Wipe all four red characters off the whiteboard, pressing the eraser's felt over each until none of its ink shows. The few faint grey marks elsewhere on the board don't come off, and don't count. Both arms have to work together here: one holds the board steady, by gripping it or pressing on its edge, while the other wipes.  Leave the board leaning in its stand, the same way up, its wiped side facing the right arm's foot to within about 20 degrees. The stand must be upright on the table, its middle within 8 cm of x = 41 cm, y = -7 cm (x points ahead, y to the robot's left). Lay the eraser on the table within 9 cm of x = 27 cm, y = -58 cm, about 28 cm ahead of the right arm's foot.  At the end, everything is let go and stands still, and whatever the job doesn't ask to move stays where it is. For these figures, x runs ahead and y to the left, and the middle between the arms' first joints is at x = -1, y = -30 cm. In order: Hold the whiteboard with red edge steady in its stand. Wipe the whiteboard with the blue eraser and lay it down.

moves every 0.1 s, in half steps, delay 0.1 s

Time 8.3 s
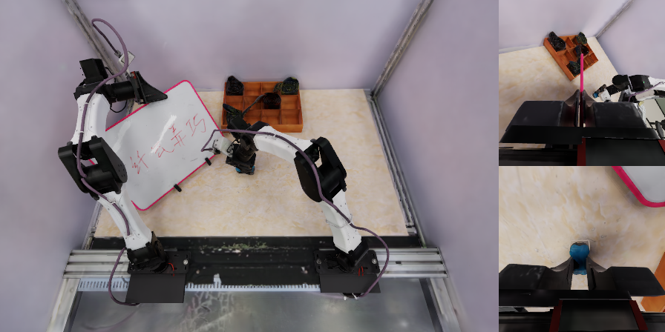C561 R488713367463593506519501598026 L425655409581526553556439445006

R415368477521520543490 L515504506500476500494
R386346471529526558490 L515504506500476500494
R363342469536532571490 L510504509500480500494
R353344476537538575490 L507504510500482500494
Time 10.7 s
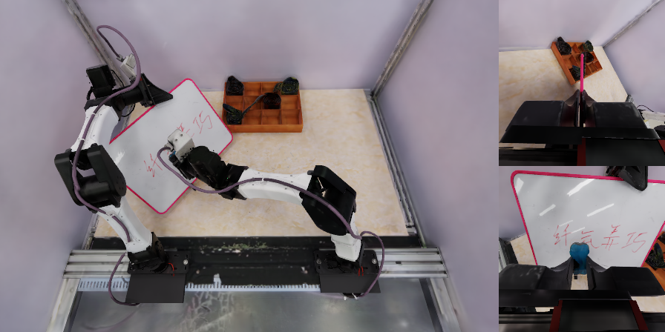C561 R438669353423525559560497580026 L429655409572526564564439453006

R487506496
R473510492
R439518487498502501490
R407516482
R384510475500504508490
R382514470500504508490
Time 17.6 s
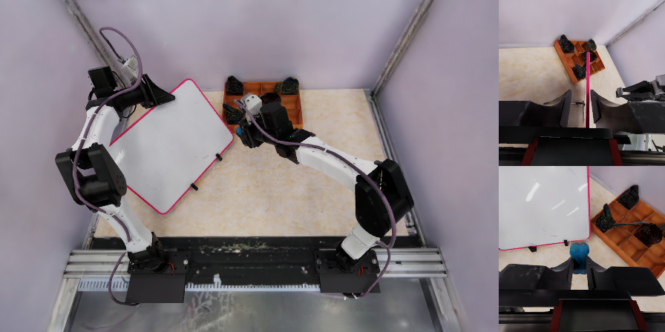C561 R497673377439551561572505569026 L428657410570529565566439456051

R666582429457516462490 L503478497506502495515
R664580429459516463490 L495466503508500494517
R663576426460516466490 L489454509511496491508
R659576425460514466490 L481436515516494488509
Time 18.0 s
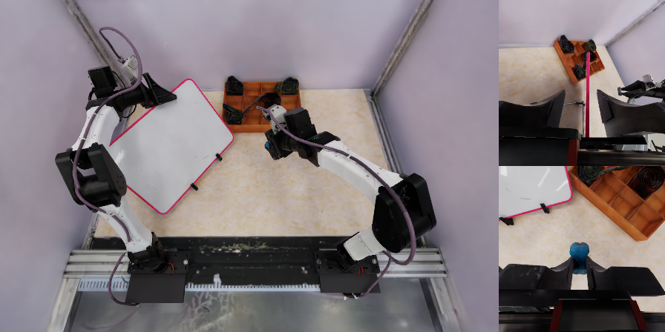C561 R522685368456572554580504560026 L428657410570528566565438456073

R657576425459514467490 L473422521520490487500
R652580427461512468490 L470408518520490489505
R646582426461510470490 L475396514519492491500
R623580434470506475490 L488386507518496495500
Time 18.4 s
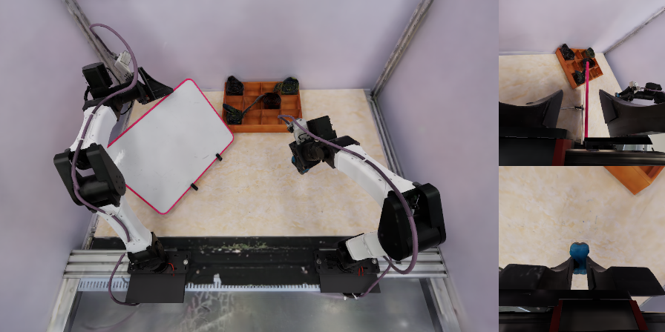C561 R545697359473587542586502551026 L425649413568521570565437457078

R602578444476502481490 L496388499514498496500
R568570459487498488490 L500410494507500496500
R545562475493496494490 L501436488
R522546496 L501466488497500495500
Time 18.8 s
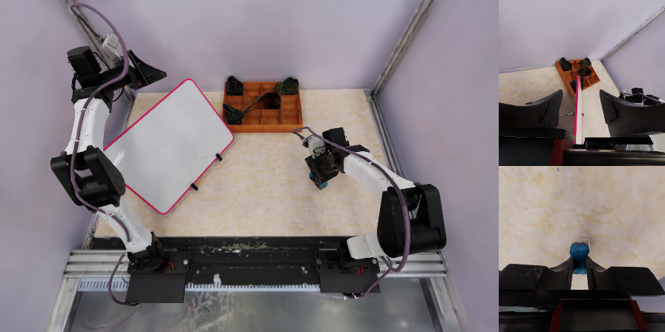C561 R559709350481593532587500549026 L424635414567516573566442452078

R510538507 L501484488495500494500
R505526510 L501490490495500494500
R504520507 L498488491
R503514503 L498486491
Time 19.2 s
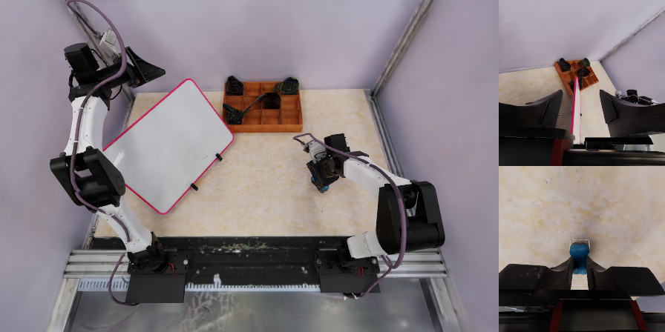C561 R560713351482592534586498551026 L424635414567517572565440454078

R504510501 L500486492
R502512499 L498486493
R503512497 L498486493
R503512497 L500486494
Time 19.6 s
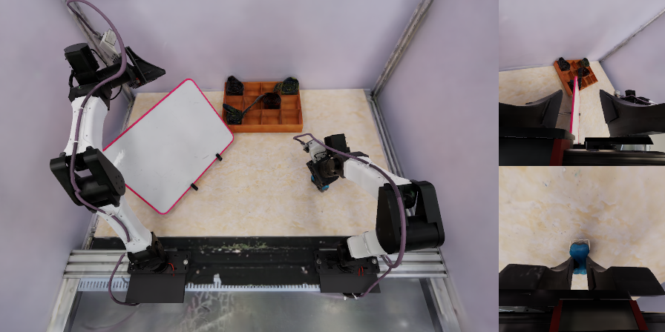C561 R560713352482592535586498551026 L424635414567517572564438455078

R504510495 L500488494
R501504496 L502488494
L501488496
R496500499 L501488496
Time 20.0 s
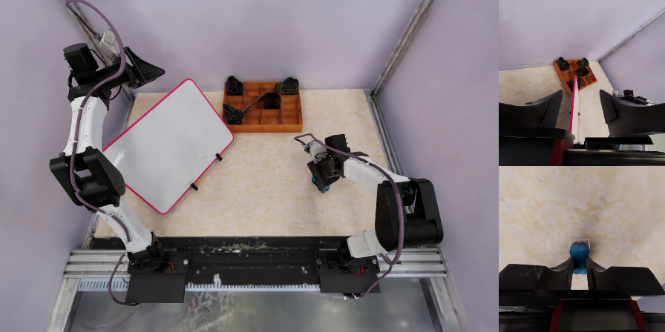C561 R561714352482592534587498550026 L424634414567516572564438455078

R496500499 L501490496
R497496497499500502519 L501490496
R499494498499500502519 L501492498
R502474494500500500527
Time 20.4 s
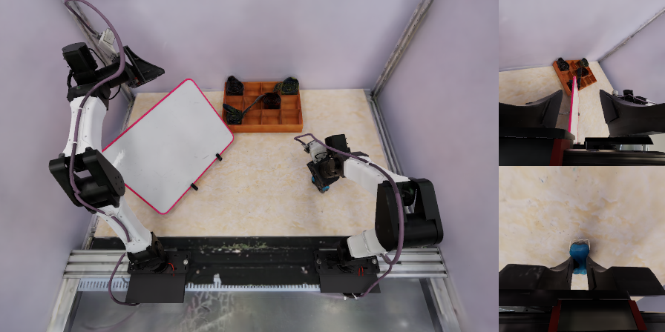C561 R560714351481592534586499551042 L424633413567516572564438454078

R505456491500500500512
R509424484500500500512 L499504504
R513392485504500501505 L499506502
R515370484506500502512 L499506502
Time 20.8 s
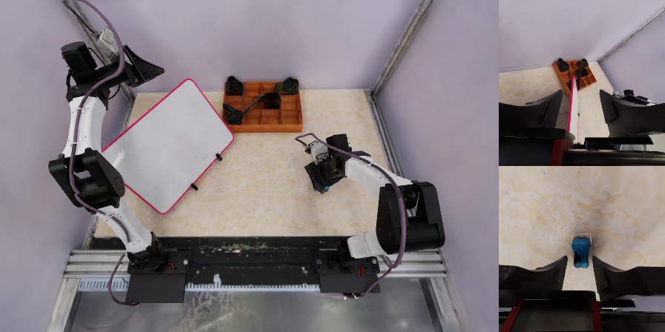C561 R561709349481593532586500550058 L424632413567516572564439454078

R517370471504500501509 L499506502
R515400463498500499510 L499506502
R512426460494500498500 L499504502
R508458467492498500500 L499506502
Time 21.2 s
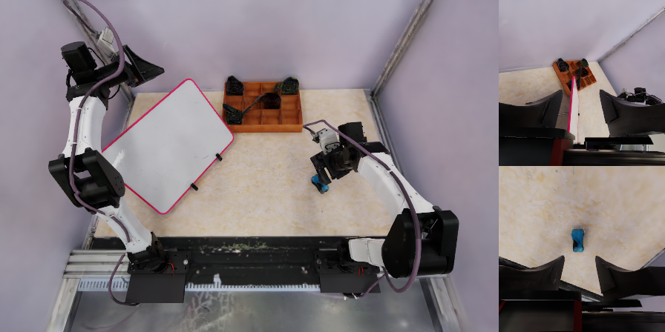C561 R563693348481591536587498550070 L424632413567516572564439454078

R505472476494500500500 L499506502
R501478488 L499506502
R499478496 L499504502
R500476500 L499504502
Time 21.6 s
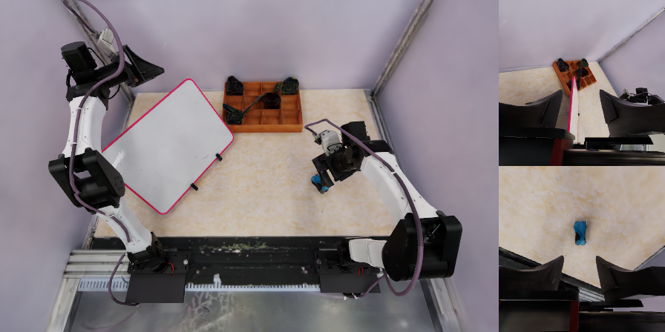C561 R564692345481593532587501550070 L424632413567516572564439454078

R499476502 L499504502
R499478502 L499504502
R499484502 L499504502
R500492500 L499504502
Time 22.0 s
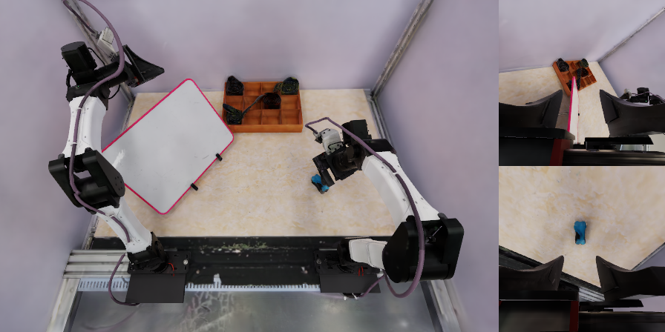C561 R564689345481592534587500550070 L424632413567516572564439454078

L499504502
L499504502
L499504502
L499504502
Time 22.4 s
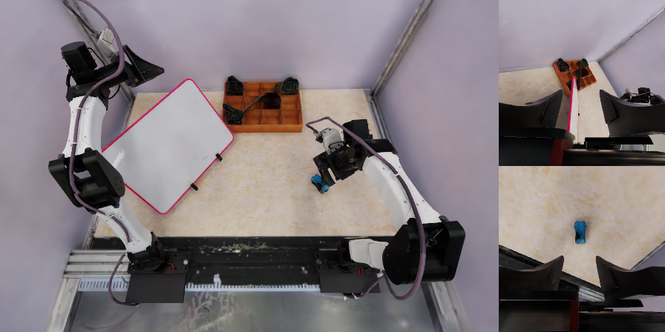C561 R564689345481592534587500550070 L424632413567516572564439454078

L499504502
L499504502
L499504502
L498504501
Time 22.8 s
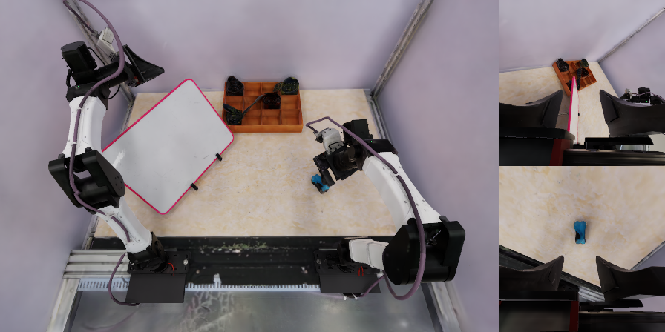C561 R564689345481592534587500550070 L424632413567516572564439454078

L499504502
L499504502
L499504502
L499504502
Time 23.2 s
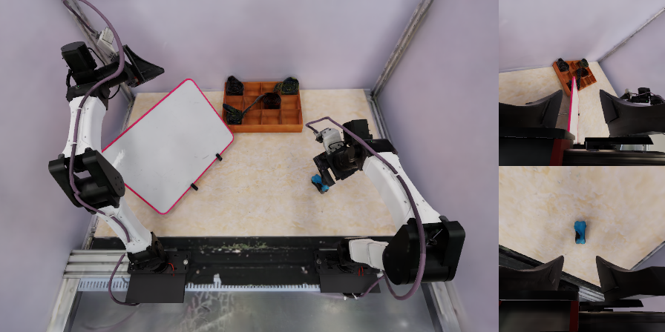C561 R564689345481592534587500550070 L424632413567516572564439454078

hold
hold
hold
hold
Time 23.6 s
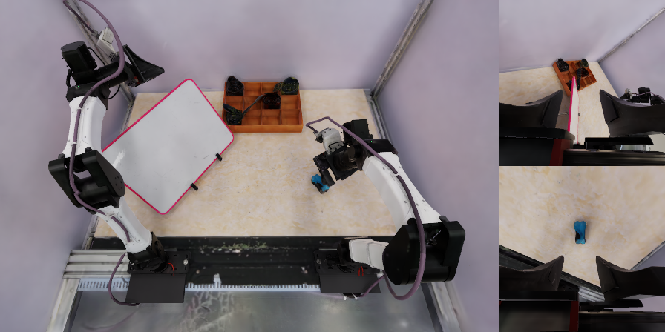C561 R564689345481592534587500550070 L424632413567516572564439454078

done
